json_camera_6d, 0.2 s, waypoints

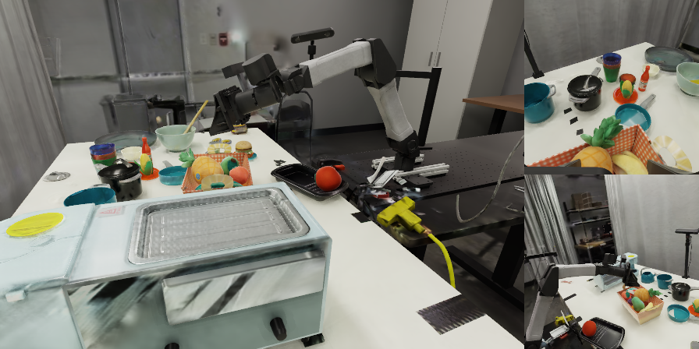R -120 -128 870, -88 21 42, 31 -41 86, 73. Camera 441, 0 -92 -40
{"arm": {"position": [-0.120, -0.128, 0.870], "rotation": [-0.350, -0.889, -0.294, 0.310, -0.406, 0.860], "gripper": 0.073}}

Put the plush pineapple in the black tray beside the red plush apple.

{"arm": {"position": [-0.139, -0.105, 0.880], "rotation": [-0.352, -0.892, -0.284, 0.366, -0.410, 0.835], "gripper": 0.073}}
